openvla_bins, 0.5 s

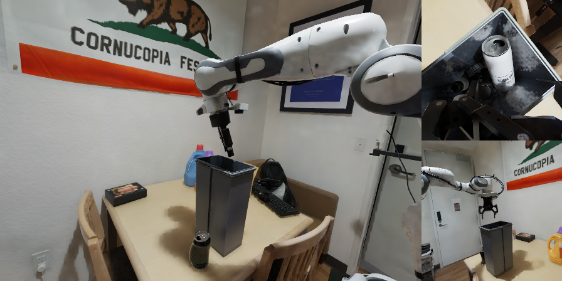R 73 51 696, 27 95 14, 5 13 -99, 87. Camera 569, 7 -98 -17

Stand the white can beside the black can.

136 126 137 124 131 134 255
